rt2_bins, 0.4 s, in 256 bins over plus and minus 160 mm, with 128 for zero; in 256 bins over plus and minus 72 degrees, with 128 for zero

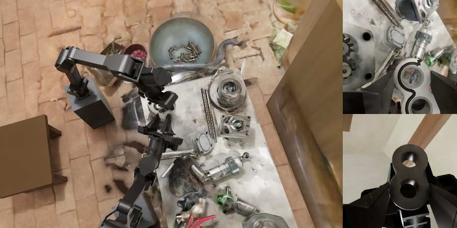R 281 -41 278, 63 72 28, -50 66 -56, 36. L 310 -13 275, 36 -54 -76, 31 -71 64, 36. Camera 180 -319 1295, 12 26 -96, 90 -43 0

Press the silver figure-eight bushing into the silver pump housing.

0 128 128 128 128 128 128 72 128 128 129 128 128 128 197
